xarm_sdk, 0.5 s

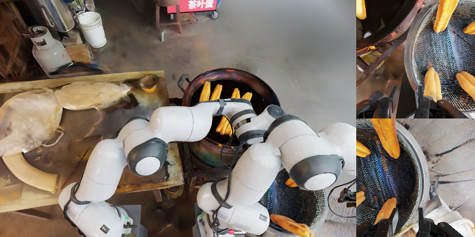R 29 -795 223, 4 8 -100, -53 -84 -9, 35. L 247 -425 245, -6 -7 -100, -54 -84 9, 35. Camera -116 -41 1182, 53 -3 -85, -3 -100 2
right.set_servo_cartesian([28.6, -794.7, 223.3, -174.7, 0.4, -32.5])
right.set_gripper_position(335)
left.set_servo_cartesian([247.0, -425.4, 244.9, 174.9, 0.8, -32.9])
left.set_gripper_position(330)

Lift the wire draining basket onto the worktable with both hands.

right.set_servo_cartesian([25.7, -798.8, 109.8, -175.0, 0.2, -32.3])
right.set_gripper_position(331)
left.set_servo_cartesian([250.7, -436.7, 108.4, 174.9, 0.0, -32.1])
left.set_gripper_position(334)
